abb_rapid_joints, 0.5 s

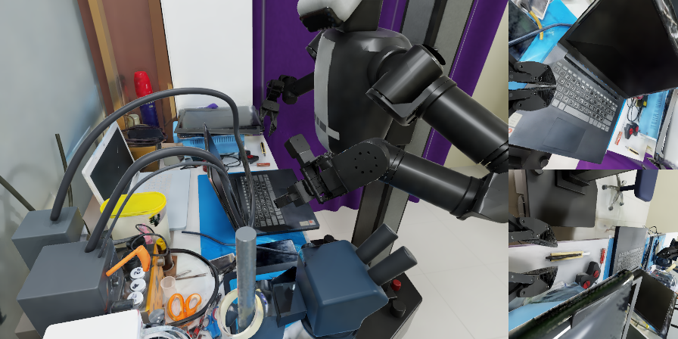R joints 42 -46 -27 -71 -25 -58 83, 175 -427 52, 30 78 -55, 94 -16 29, 33. L joints 44 53 17 -158 28 53 -26, 252 144 104, 35 -60 -72, -86 -50 0, 0. Camera 439 832 665, -14 -83 -53, -99 17 0
T_ROB_R: MoveAbsJ [42.1,-46.5,-27.4,-71.4,-25.1,-57.7,83.4], vmax, fine, tool0;
T_ROB_R: g_MoveTo 33.4;
T_ROB_L: MoveAbsJ [44.1,52.8,16.8,-158.1,28.1,53.5,-26.1], vmax, fine, tool0;
T_ROB_L: g_MoveTo 0.0;

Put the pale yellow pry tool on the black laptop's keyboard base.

T_ROB_R: MoveAbsJ [42.0,-41.6,-26.2,-81.0,-14.4,-51.2,74.4], vmax, fine, tool0;
T_ROB_R: g_MoveTo 34.1;
